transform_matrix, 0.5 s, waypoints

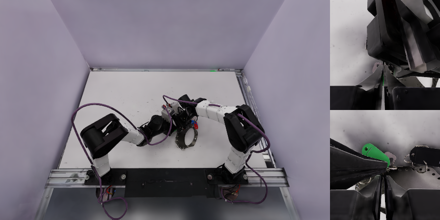R 251 -74 31, -1 44 -90, 69 -65 -32, 2. L 267 -52 39, 53 -74 -42, -64 -67 38, 3. Camera -110 11 854, 52 -1 -86, -1 -100 0
right matrix: 0.727 0.686 -0.009 0.251 0.620 -0.652 0.436 -0.074 0.293 -0.322 -0.900 0.031; gripper: 0.002
left matrix: 0.563 -0.635 0.529 0.267 -0.061 -0.670 -0.740 -0.052 0.824 0.384 -0.416 0.039; gripper: 0.003

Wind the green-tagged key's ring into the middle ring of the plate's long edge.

right matrix: 0.721 0.692 0.027 0.266 0.619 -0.662 0.423 -0.079 0.310 -0.288 -0.906 0.031; gripper: 0.000
left matrix: 0.578 -0.634 0.514 0.264 -0.082 -0.672 -0.736 -0.050 0.812 0.383 -0.440 0.034; gripper: 0.000
